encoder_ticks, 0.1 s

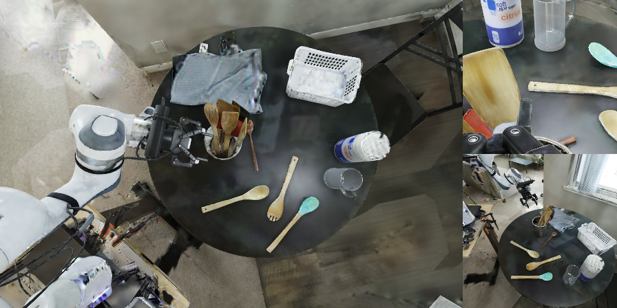R joints -3 21 19 -123 -91 113 -36, 628 -29 328, 47 -79 -40, -87 -49 -5, 72. Camera 620 -129 1005, 6 5 -100, 66 -75 0
2019,2288,2269,648,1015,3337,1636,72

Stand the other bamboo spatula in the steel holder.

2025,2291,2270,655,1024,3315,1616,72
